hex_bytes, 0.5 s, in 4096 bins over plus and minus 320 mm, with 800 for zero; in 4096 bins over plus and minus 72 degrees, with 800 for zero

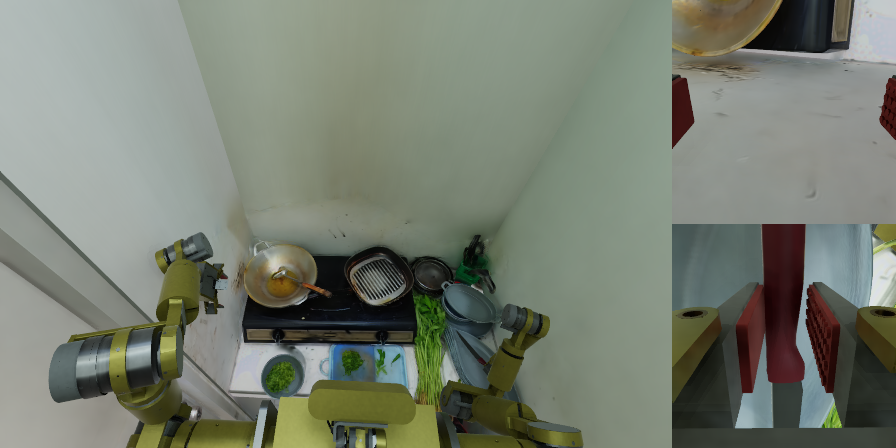R 543 1216 362, -6 100 -3, -86 -7 -51, 20. L -367 932 511, 3 95 30, 0 30 -95, 83. Camera 1361, 0 76 65, 100 0 0

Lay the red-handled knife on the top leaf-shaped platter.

8607F0897800800800FFF800800800800800800000
